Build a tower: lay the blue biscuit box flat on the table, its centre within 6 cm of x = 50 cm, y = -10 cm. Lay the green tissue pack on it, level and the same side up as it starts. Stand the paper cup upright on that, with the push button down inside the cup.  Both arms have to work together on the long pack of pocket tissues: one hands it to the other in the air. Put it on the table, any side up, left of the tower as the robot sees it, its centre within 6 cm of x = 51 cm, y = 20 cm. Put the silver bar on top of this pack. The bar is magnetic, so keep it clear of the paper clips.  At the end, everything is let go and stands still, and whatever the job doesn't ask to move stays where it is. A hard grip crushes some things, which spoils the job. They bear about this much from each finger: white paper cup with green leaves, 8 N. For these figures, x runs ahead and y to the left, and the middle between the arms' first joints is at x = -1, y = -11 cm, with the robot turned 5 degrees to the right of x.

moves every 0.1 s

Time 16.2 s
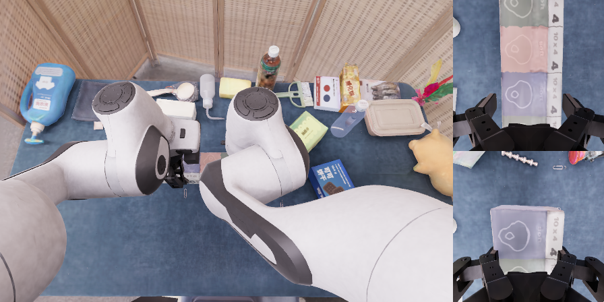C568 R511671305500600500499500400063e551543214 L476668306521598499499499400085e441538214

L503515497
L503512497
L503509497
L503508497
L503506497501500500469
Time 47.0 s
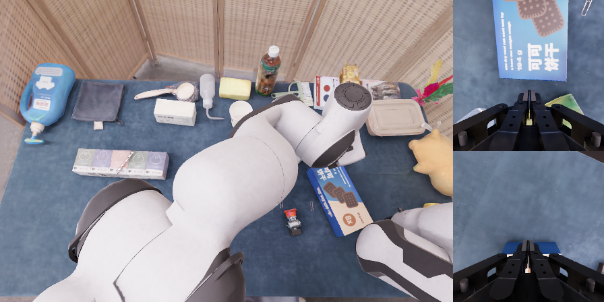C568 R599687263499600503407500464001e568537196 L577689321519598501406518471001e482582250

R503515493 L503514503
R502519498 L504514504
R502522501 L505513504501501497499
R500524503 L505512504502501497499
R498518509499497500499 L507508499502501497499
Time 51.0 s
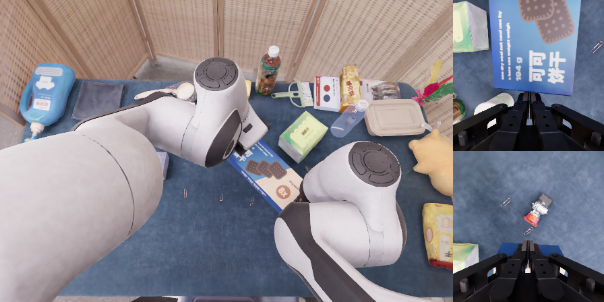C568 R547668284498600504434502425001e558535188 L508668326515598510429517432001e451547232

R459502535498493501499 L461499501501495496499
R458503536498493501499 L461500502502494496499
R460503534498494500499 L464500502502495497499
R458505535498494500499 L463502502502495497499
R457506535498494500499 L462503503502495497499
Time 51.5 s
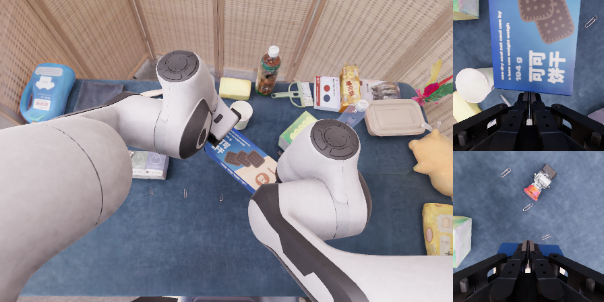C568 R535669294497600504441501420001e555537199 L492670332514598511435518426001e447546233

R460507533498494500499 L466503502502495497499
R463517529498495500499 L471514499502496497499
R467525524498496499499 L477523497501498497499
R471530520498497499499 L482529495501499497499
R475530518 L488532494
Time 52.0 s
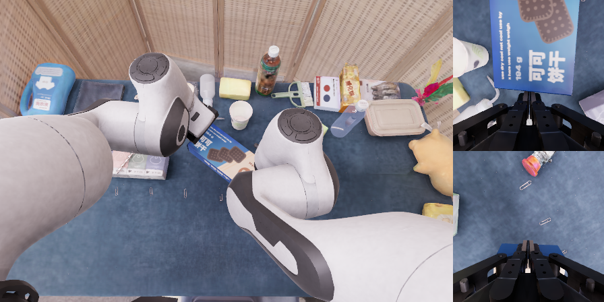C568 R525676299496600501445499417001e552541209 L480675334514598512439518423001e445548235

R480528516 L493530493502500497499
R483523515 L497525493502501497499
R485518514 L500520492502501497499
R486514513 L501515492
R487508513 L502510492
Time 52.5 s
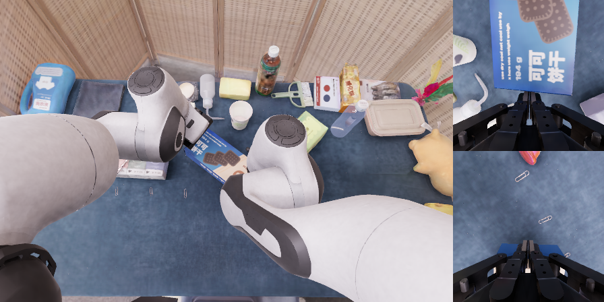C568 R522684300496600500445498417001e550544216 L477683335514598512439518423001e444551240

R488507513 L502508492
R488506513 L502508492
R488508513 L502509492
R487509512 L502511491
R488508512 L502510491
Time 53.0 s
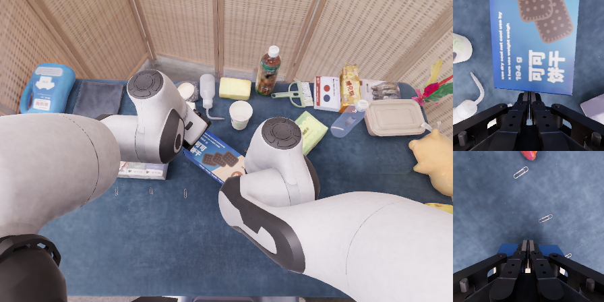C568 R521687300496600500445498417001e549546218 L476686335514598512439519423001e444552241

R489506512 L503508491
R490503512 L504505491
R490501513 L505502491
R491500512 L505501491
R491500512 L505501491
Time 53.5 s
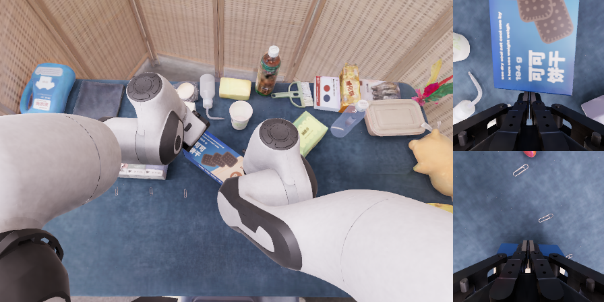C568 R520688300497600500445498417001e549546220 L475688335515598513439520423001e444552242

R491500511 L505501490
R492500510 L507500490
R493499509 L509499490
R494498508 L510499491
R494498508 L510499490
R493498508 L509499490
R493498508 L509499490
R493498508 L509499490
R493498508 L509499490
R493498508 L509499490
R493498508 L509499490
R493498507 L509499490
R493502507 L509503490
R493505507 L509506490
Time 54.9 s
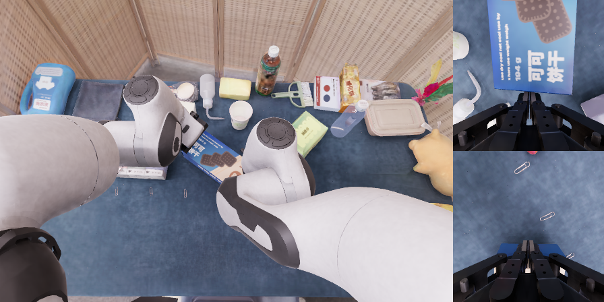C568 R520689301497600500445499416001e548547221 L474688335515598514440521423001e444553243

R493509508 L509510491
R493511508 L510512492
R493510509 L510512492
R493509509 L510511493
R493506509 L510509493
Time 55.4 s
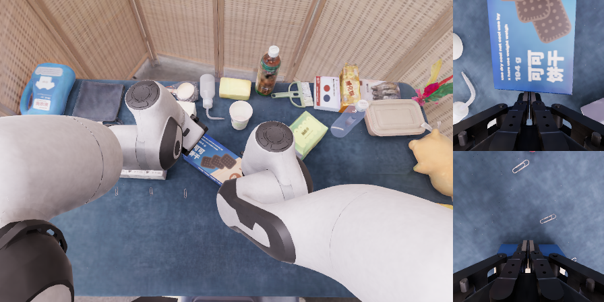C568 R520693301497600500445498416001e548549223 L474692334515598514440521423001e444554244

R493504509 L510507493
R495502507 L507505496
R498501505 L505503498
R503500501 L501502501
R507500498 L498502505
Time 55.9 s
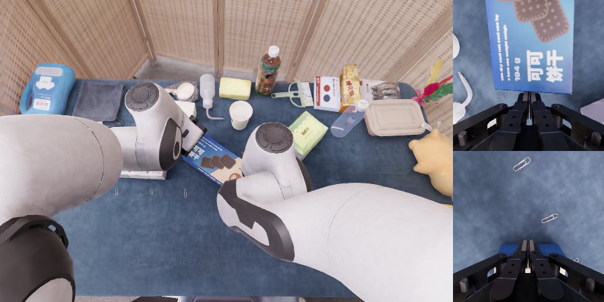C568 R520693301497600501445499416001e548549224 L473693334515598514439521423001e444554245

R509500495 L496501506
R512500492 L494501508
R513489491 L495490508
R513477491 L495479508
R516457492 L495461507
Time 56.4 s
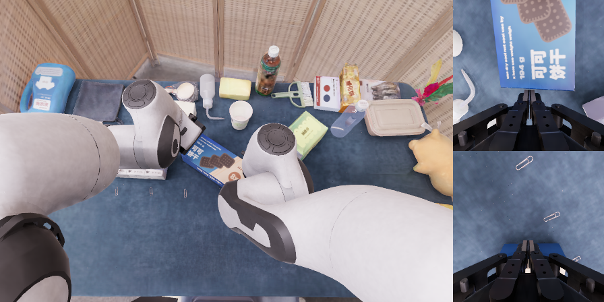C568 R520691302497600503445501417001e548548222 L473691336516598515439522423001e443554244

R520441493499500500499 L493444505
R530445499500501502499 L500439504498501499499
R539457506500503503499 L506441503497501498499
R545472510500503504499 L512448503497501497499
R547487513500504504499 L523466504496502495499
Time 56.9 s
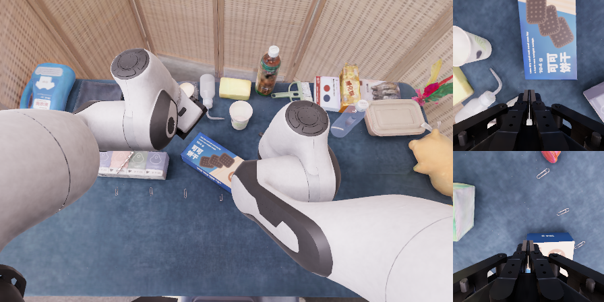C568 R529675309494599508441503419001e553542213 L477672338519597514438523425001e442548236

R546495517500504505499 L531481506496502494499
R543498520500504506499 L537492509495503493499
R531500515500502505499 L527498509496503494499
R530502518500502504499 L528502512496503494499
R531504521501502505499 L530503514496504493499
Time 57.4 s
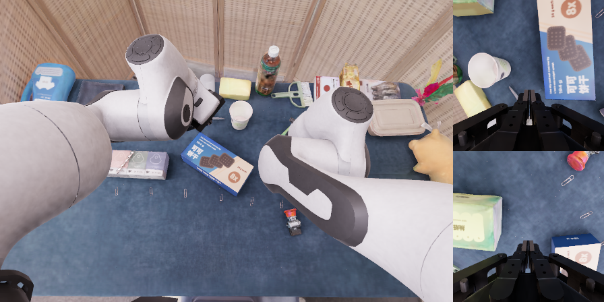C568 R542672317489599512436503423001e556543215 L490668339527596510437525426001e443549237

R535504526501503506499 L536503516496505492499
R530505520501502505499 L528503515496504493499
R533506521501502504499 L530503515496504493499
R533506522501503505499 L533503516496504493499
R537506526502503505499 L538502517496505492499
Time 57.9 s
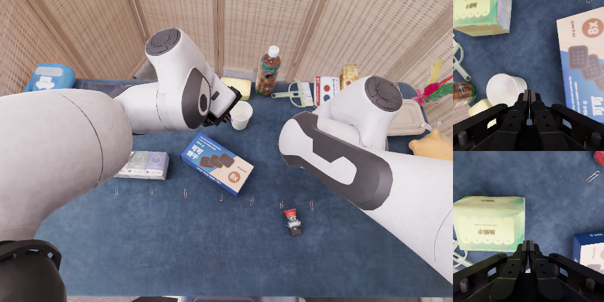C568 R553671327485597517431502427001e560546220 L504669342535594505436528428001e445553243

R530506520501502504499 L530502515496504494499
R530511515501501504499 L531502516496504493499
R529516511500500504499 L534502517496504493499
R532520510500500504499 L541502518496505492499
R525517507 L531503515497504494499
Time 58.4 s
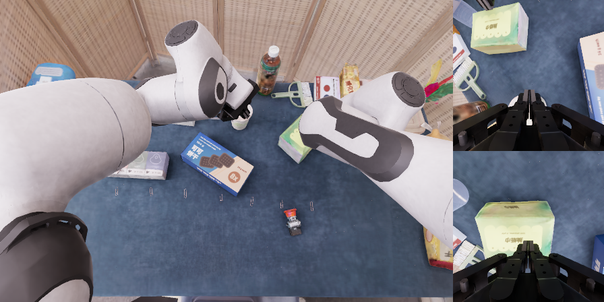C568 R564674333482596519429501430001e563549225 L518668345543590500435531430001e447559249

R520516504 L533504516497504493499
R515515501 L536504516496504493499
R513515499 L541503517496505492499
R510512498 L531502516497504494499
R508509497 L533507516497504494499
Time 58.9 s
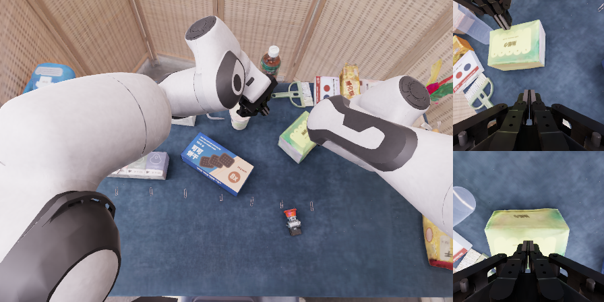C568 R568678334482596519428501430001e565551228 L532669348550587496435534432001e450566255

R505506497 L535511515497504493499
R503504497 L538513516497504493499
R503503497 L530512514498504494499
R503503497 L524516513498503496499
R503503497 L519517511498502497499
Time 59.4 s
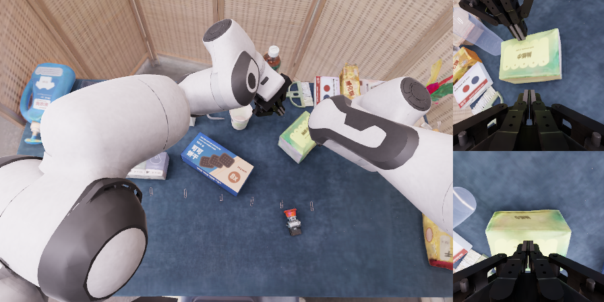C568 R569679334481596520429501430001e566552228 L543672350555583492435537434001e454575260

R502503497 L516517510499502498499
R501502498 L514516509
R499500498 L512514509
R498499499 L507510509
R498499499 L504509508
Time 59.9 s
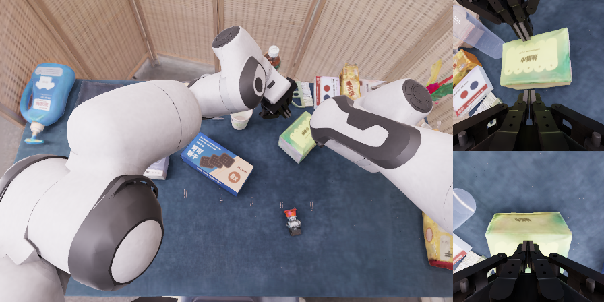C568 R570680334481596519429500429001e566552229 L549678350557582491435537434001e457581263

L502509508
L502510508
L503511507
L503512507
L502510507
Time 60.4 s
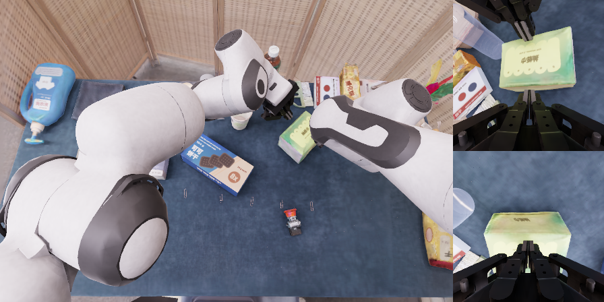C568 R569680334480596519430500429001e566552229 L551680350557582490435537434001e458583263

L500507508
L498505509
L497504509
L497504508
L496504508
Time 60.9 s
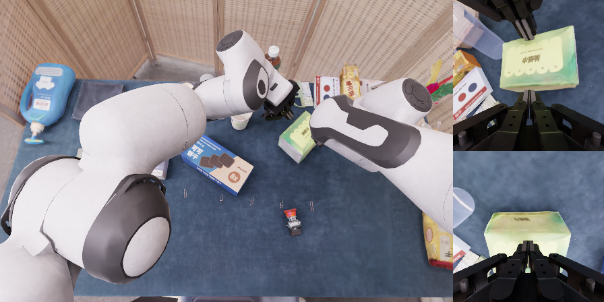C568 R569680334480596519430500429001e566552229 L551681351557581490435537434001e458585264

L496504506
L497504504
L498502502
hold
hold
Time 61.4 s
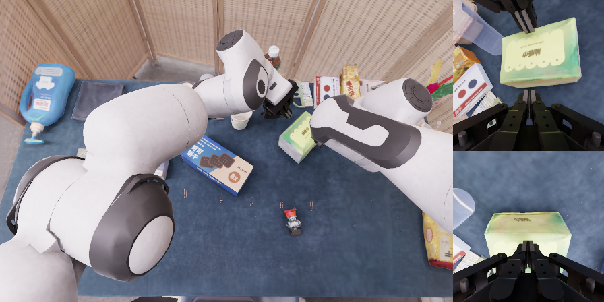C568 R569680334480596519430500429001e566552229 L551682353556582491435538434001e459586264

hold
hold
hold
hold
R506501493 L501503497
R513502486 L503506495
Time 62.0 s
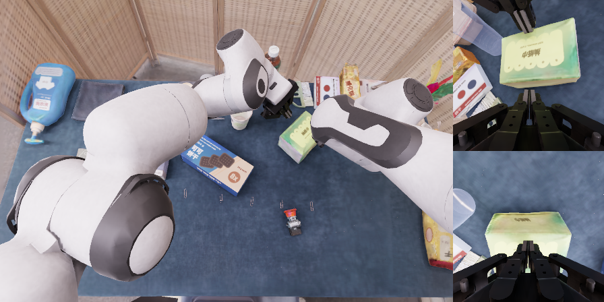C568 R570680334480596519429499429001e566552229 L551682353556582490434537435001e459586264

R519504478 L503511495
R523505473 L502514495
R519510476 L501515497
R512514482 L500516499
R505519490 L500515501
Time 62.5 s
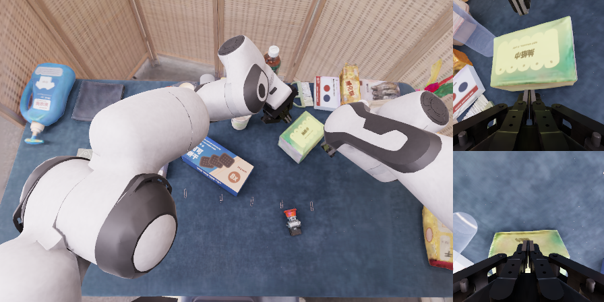C568 R577682327479596517428497430001e569551227 L551687350556582488433535434001e459588265

R500522496502499498499 L501515503
R498524500503499498499 L501514504
R498527503503498498499 L502513505
R494522508502498499499 L507509502503499499499
R492516512 L511505498503499499499
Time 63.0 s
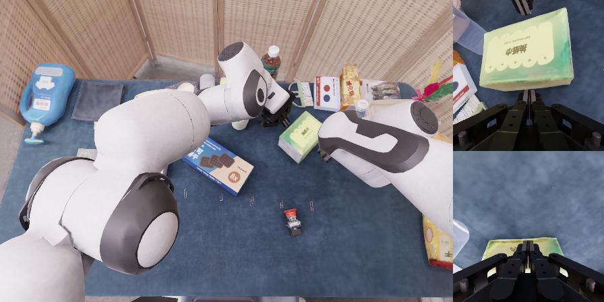C568 R575688325480596517429497430001e569553229 L551691349555582487433535434001e460590265

R490510516503499499499 L514502495503499499499
R489507520503499498499 L516501493503498499499
R490507518503500498499 L513501494502498499499
R491508516 L510501494502498499499
R495502513 L506495495501497499499
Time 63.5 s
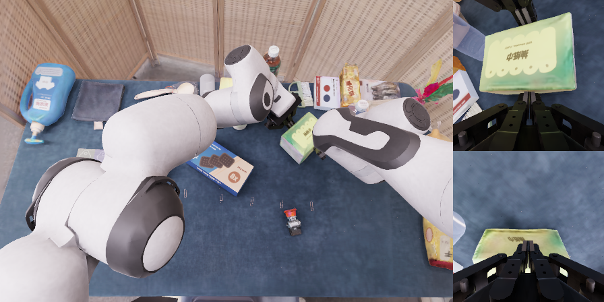C568 R573688328479596518429498429001e568554231 L555691348555582488432536436001e462590265

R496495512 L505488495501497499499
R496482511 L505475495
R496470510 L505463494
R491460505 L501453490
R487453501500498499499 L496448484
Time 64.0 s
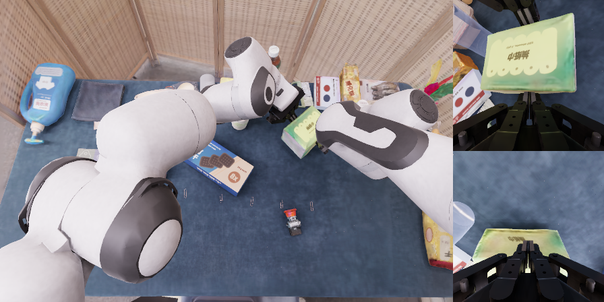C568 R573681330479596519429499430001e567551227 L555683351556582492434539436001e461586263

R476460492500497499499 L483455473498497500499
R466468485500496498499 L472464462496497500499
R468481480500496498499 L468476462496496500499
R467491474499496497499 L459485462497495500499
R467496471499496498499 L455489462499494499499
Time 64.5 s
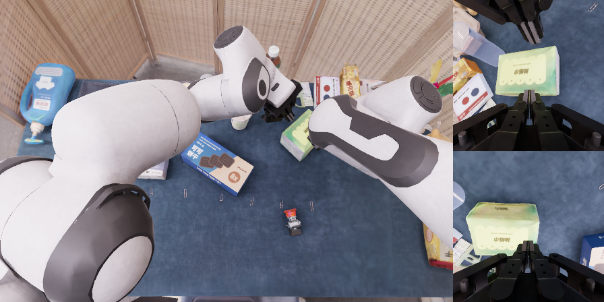C568 R563670328478596519432499427001e563546220 L549672345556582490435537434001e456574259

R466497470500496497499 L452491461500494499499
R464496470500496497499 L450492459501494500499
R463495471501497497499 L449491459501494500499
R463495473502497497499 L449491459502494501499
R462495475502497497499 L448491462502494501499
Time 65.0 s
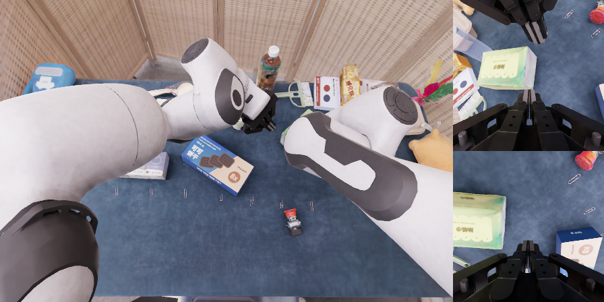C568 R547668318476596515436497423001e559542213 L533670335558581492439536429001e446561251

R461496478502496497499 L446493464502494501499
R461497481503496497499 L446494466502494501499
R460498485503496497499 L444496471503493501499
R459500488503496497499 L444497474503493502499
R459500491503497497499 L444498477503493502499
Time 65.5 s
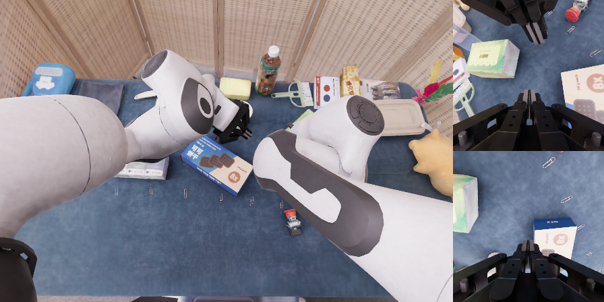C568 R530667312476596514440497420001e556540208 L515668328558581495443536426001e440552242

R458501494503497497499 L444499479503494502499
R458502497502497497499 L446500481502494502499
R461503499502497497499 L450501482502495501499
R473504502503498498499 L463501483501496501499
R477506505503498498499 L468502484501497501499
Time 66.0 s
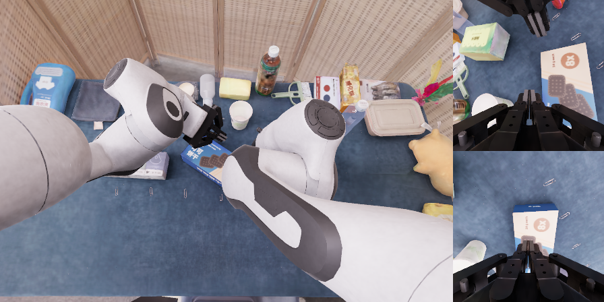C568 R516666309476596513443497418001e553540208 L499669327558582500447537424001e436548237

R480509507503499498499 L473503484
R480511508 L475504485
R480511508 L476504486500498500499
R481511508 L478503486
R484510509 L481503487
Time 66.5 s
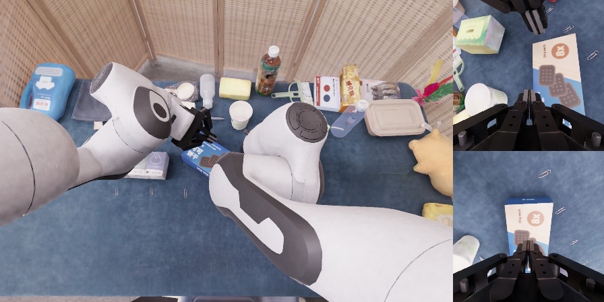C568 R510668308477596513444498417001e551541209 L492670326557582500447537424001e434547236

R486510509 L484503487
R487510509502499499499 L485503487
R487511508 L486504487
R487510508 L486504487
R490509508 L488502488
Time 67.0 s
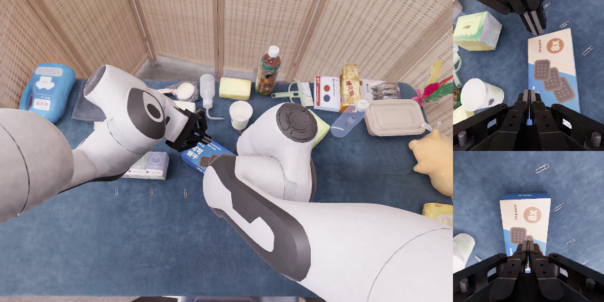C568 R507669309477596513444498417001e550542211 L489671326557582500447537424001e433547236

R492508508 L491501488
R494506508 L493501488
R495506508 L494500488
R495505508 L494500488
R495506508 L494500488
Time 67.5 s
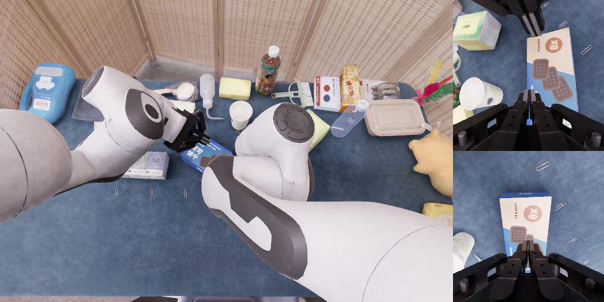C568 R506670309477596513444498417001e550542212 L488672326557582500447537424001e433547236

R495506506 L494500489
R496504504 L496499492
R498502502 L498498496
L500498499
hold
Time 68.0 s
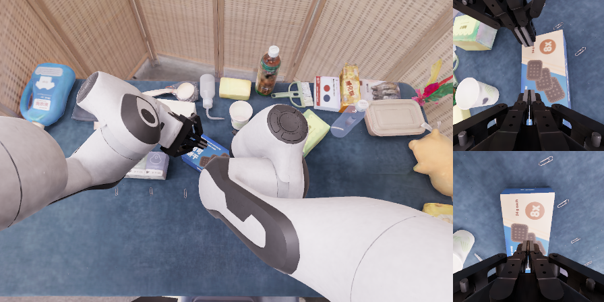C568 R505671311477596515445500417001e549543214 L486672323557582501448537423001e433546233

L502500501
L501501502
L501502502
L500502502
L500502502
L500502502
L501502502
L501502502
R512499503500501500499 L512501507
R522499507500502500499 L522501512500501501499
